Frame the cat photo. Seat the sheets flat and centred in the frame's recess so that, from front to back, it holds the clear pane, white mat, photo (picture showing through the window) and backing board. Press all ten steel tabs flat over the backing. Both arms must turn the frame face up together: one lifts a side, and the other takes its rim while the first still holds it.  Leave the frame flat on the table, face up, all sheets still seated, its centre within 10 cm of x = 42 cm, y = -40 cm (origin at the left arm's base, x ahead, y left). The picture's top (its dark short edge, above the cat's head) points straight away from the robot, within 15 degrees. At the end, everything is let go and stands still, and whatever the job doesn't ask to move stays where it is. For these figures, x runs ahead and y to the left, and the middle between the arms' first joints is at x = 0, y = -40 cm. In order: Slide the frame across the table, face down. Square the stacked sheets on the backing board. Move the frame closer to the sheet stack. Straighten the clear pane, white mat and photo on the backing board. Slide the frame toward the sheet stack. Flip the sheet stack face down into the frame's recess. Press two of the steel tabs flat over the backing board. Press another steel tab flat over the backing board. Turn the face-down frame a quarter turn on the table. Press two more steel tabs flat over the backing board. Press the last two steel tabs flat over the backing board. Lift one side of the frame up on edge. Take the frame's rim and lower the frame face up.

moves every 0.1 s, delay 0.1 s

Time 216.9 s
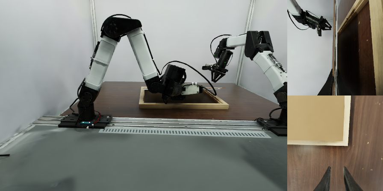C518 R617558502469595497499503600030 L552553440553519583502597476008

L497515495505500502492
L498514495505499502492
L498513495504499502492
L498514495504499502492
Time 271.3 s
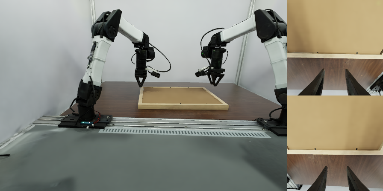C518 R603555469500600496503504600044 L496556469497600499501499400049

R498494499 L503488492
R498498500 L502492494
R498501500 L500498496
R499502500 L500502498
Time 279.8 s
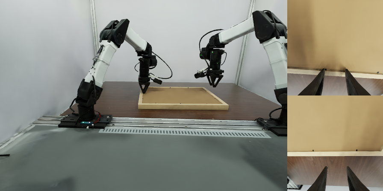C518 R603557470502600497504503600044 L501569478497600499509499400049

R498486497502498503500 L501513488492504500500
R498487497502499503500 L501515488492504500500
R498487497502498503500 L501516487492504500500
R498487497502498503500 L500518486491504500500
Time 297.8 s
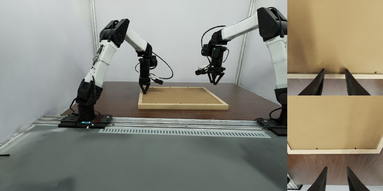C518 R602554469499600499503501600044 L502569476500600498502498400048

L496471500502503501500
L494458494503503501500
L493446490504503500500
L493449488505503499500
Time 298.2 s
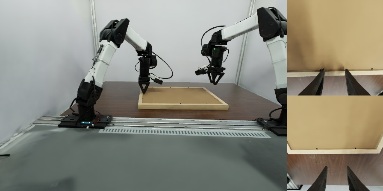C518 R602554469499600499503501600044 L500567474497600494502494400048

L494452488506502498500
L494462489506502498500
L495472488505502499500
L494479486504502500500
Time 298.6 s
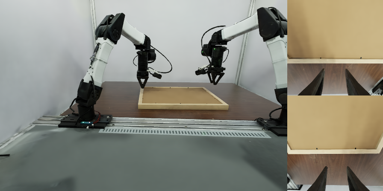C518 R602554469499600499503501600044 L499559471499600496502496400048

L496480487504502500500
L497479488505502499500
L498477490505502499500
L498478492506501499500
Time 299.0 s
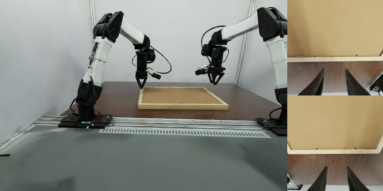C518 R602554469499600499503501600044 L497559467498600495501495400048

L500479496506501499500
L500481496505501499500
L500482498505501499500
L500482499505501499500
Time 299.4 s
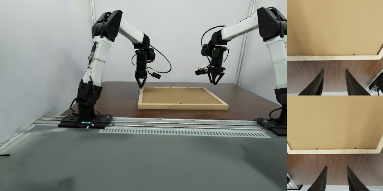C518 R602554469499600499503501600044 L497558467498600495501495400048

L500482499505501499500
L500483499505501499500
L499488499504501500500
L499495500
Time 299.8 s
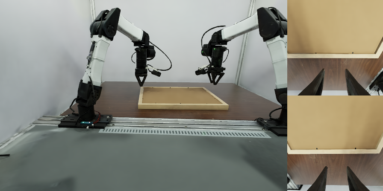C518 R602554469499600499503501600044 L497553466500600500499500400048

hold
L499504500
L500504500
L500504500
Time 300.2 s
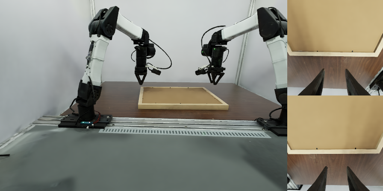C518 R602554469499600499503502600044 L497552466499600501499501400048

L500504500
L500504500
L500504500
L500504500
L501503500
L501503501
L501502501
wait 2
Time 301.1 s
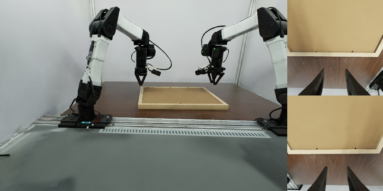C518 R602554469499600499503501600044 L497553466498600500499500400048

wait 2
L503504508502493499500
L504510515503487499500
L506515521504482500500
L506518525506479500500
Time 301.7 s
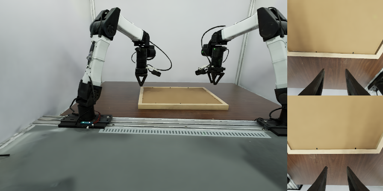C518 R602554469499600499503501600044 L498556467497600499506499400048

L506516527507478500500
L507510527509479499500
L505506525508481499500
L504505522507486498500
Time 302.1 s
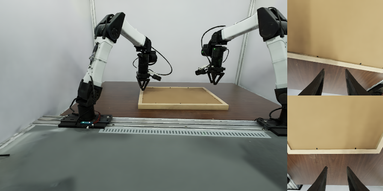C518 R602554469499600499503501600044 L499563471495600501524502403048

L503503518506491498500
L502503516505494498500
L500504513504496499500
L499507511504497499500
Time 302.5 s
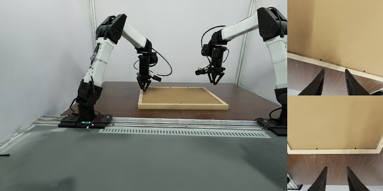C518 R602554469499600499503501600044 L500565474496600504529505405048

L498508510503497500500
L497507508503498500500
L496505507
L495504506
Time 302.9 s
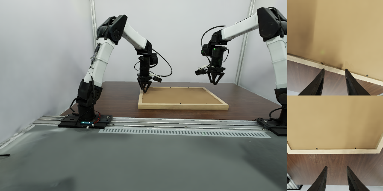C518 R602554469499600499503501600044 L501566475497600505530506405048

L495502505
L495502505
L495502504
L495501504
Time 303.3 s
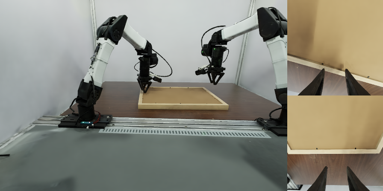C518 R602554469499600499503501600044 L501567475497600506530507405048

L496501503
L498501502
hold
hold
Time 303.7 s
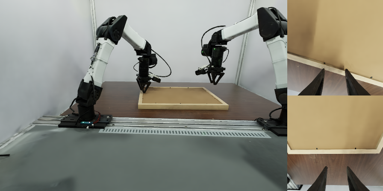C518 R602554469499600499503501600044 L500567476496600507531508405048

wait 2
L500503500
L501506500
L501508500
L500508500
L500507499499501500500
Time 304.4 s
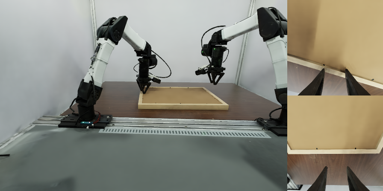C518 R602554469499600499503501600044 L500569476496600506531507405048

L500506498
L499508497498502500500
L499510495497503501500
L500511495496509501500
L500512494496514501500
L500512494496519501500
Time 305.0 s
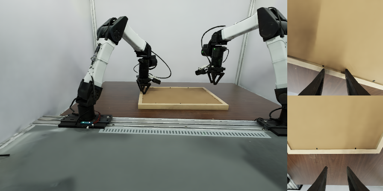C518 R602554469499600499503501600044 L499569476496600506529507405048

L501512494495522501500
L501512493495524501500
L501512493495524501500
L500512492494522501500
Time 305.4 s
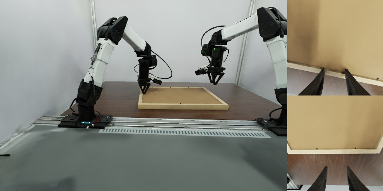C518 R602554469499600499503501600044 L501569476498600507514507401048

L500512492494520502500
L499512492494515502500
L498512492494511502500
L497512492494508502500
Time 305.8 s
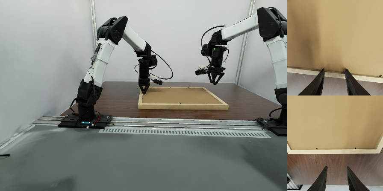C518 R602554469499600499503501600044 L501569476499600507502507400048

L497511493495506502500
L497511493495505502500
L497511493495504502500
L497511493495503503500
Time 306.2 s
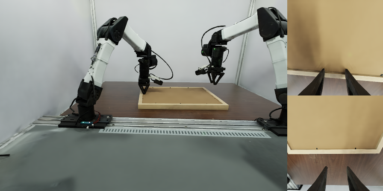C518 R602554469499600499503501600044 L502569476500600506499506400048

L496511493495503503500
L496511493495502503500
L496511493495502502500
L496511493495502502500
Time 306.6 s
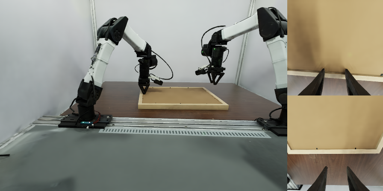C518 R602554469499600499503501600044 L502569476500600506498506400048

L496511493495502502500
L496511493495502503500
L497509494495500502500
L497508495494499502500
L497510494492499502500
L496511493490498503500
L496512493489499503500
L496512492489499503500
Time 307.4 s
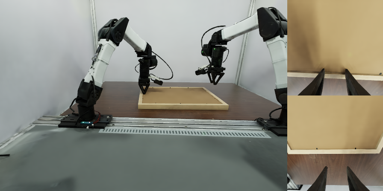C518 R602554469499600499503501600044 L502569476498600502499502400048

L496512492490499502500
L495512492491499501500
L496513492493499501500
L496513493493499501500
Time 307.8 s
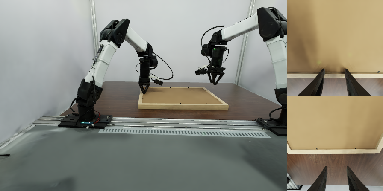C518 R602554469499600499503501600044 L502569476498600499499499400048

L496513493494499501500
L496513493494499501500
L496513493494499501500
L496513493494499501500
L496513493494499501500
L496513493494499501500
L496513493494499501500
L496513493494499501500
L496513493494499501500
L496513493494499501500
L496513493494500501500
L498504496497500500500
L500495499501500498500
L500489499
L500484499
L499477498
L500470499
L497458493
L496447489
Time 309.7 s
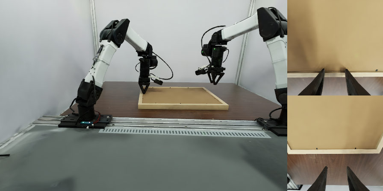C518 R602554469499600499503501600044 L501568475496600497499497400048

L495449485503500497500
L496452485504500496500
L498461485505500496500
L497472485503500497500
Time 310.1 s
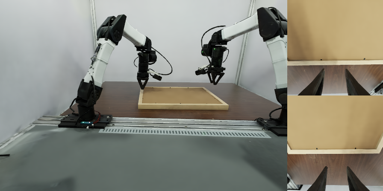C518 R602554469499600499503501600044 L499559473497600498499498400048

L497480484
L499482485
L500480486502500497500
L500478486503500497500
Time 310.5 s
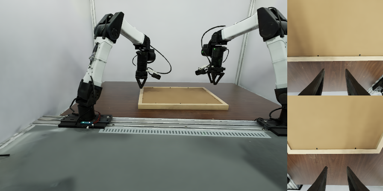C518 R602554469499600499503501600044 L497559469496600496499496400048

L502477488504500496500
L503479490504499497500
L504481493503499497500
L505482495503500497500
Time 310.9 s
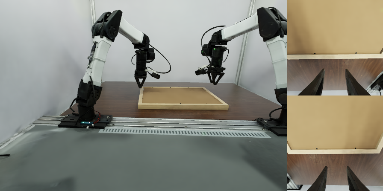C518 R602554469499600499503501600044 L496558467496600497499497400048

L504483496503500497500
L504483496503500497500
L504484496503500497500
L503487497502500498500
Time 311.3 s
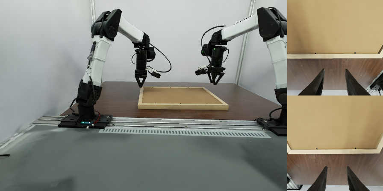C518 R602554469499600499503501600044 L497555467498600499499499400048

L501494498
hold
L501502501
L501502501
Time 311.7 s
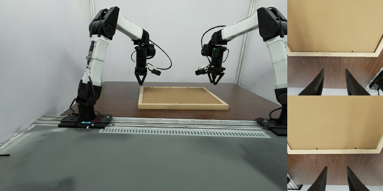C518 R602554469499600499503501600044 L497553466498600500499500400048

L501502501
L501502501
L501502501
L501502501
L501502501
L501502501
L501502501
L488507506
L475513510
L471516511
L464518512
L468514513501502499500
L472511511502504498500
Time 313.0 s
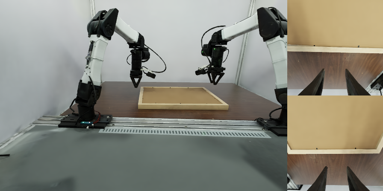C518 R602554469499600499503501600044 L488559469497600497503497400048

L477507510503504498500
L484507507503504498500
L491507505504504498500
L494507503503503498500
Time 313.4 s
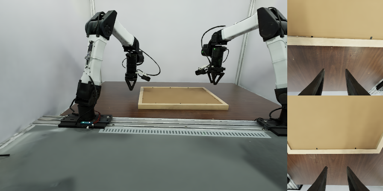C518 R602554469499600499503501600044 L482563471497600497502497400048

L494507503503503498500
L494505503503502498500
L493506502502502499500
L494507502
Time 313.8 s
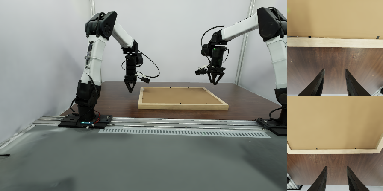C518 R602554469499600499503501600044 L481566471498600498501498400048

L494507502
L494506501
L494504500
L494503500
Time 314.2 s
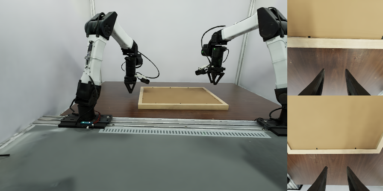C518 R602554469499600499503501600044 L481567472498600499501499400048

L494503499
L494503499
L494503498
L494501499
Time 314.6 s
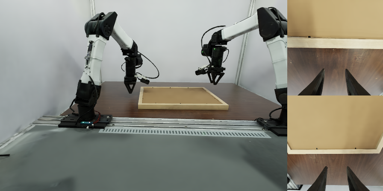C518 R602554469499600499503501600044 L481568472498600499500499400048

L497499500
L499498501
L500498500
L500498500
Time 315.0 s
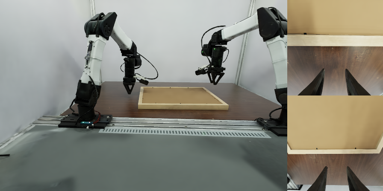C518 R602554469499600499503501600044 L480568472498600498499498400048

L500497500
L501497500
L501497500
L501498500
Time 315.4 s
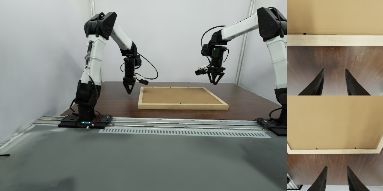C518 R602554469499600499503501600044 L480568472498600499499499400048

hold
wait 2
R500483500 L500478500
R500466500 L500456500
R504467500 L509448512501500495500
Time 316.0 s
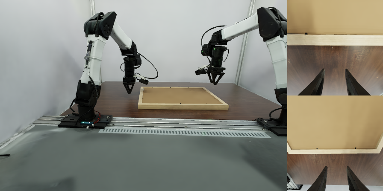C518 R602551469499600499503501600044 L480565471498600498499498400048

R509478499 L517449522501500491500
R511494493497500499500 L515469517499500492500
R509497493 L517489518495500491500
R506497495 L520506521493501490500
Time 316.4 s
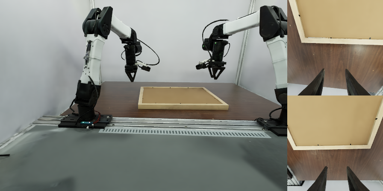C518 R603546470499600500504500600044 L485549479508600505500505400048

R503497495 L526511530493501487500
R503497495 L530509536495501485500
R502498496 L533505538496501484500
R502497497 L534503538497501483500
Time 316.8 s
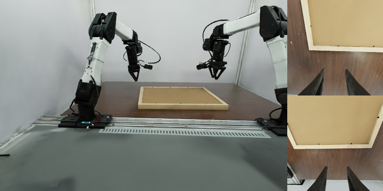C518 R604546470499600499503501600044 L492551489519598502501502400048

R502498497 L534505536496502483500
R501498498 L533506535496502482500
R500498499 L533506535496502482500
L532510534496501482500
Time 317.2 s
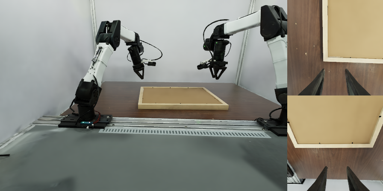C518 R604545469499600499503501600044 L501550502535594502501502400048

L530513530495501483500
L524514521495501487500
L515521511495501491500
L508524502495501495500
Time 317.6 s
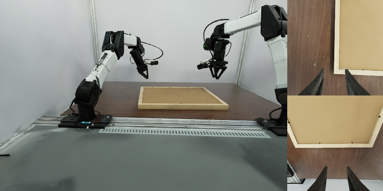C518 R604545469499600499503501600044 L508553510546589501500502400048

L505524500496501496500
L504522501497500497500
L504521503499500497500
L504518504499500497500
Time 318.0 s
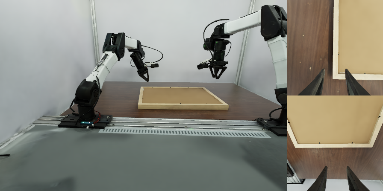C518 R604545469499600499503501600044 L508558509546589499500499400048

L504516504500500497500
L504510505500500497500
L503512503500500497500
L503512503500500497500
